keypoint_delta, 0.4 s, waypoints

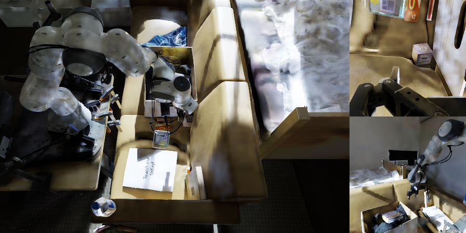R 25 1094 595, -2 99 17, -9 -17 98, 88. Camera 1063, 0 89 46, 100 0 0

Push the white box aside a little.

R519654511490498499478503490
